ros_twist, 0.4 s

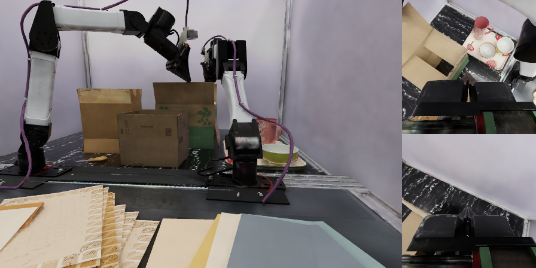R 625 -144 267, 83 41 -39, 46 -89 5, 0. L 280 -111 285, 47 -70 -55, -83 -56 0, 0. Camera -557 -257 250, 97 12 -20, 12 -99 0

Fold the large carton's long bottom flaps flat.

right_twist: {linear: {x: 0.008, y: 0.008, z: -0.024}, angular: {x: -0.01, y: 0.05, z: 0.00}}
right_gripper: {position: 0.000}
left_twist: {linear: {x: 0.007, y: -0.003, z: -0.020}, angular: {x: 0.03, y: 0.01, z: -0.01}}
left_gripper: {position: 0.000}
